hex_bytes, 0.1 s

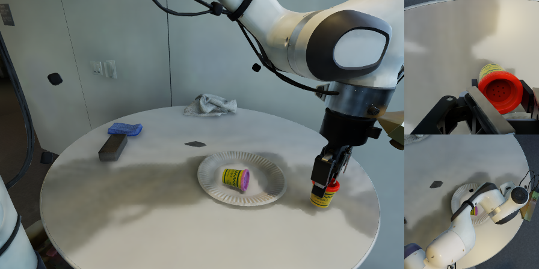R 264 282 348, -1 100 0, -75 0 -67, 51. Camera 339, 1 43 90, 100 -2 0

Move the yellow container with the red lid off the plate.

8037FF81E800800800E26
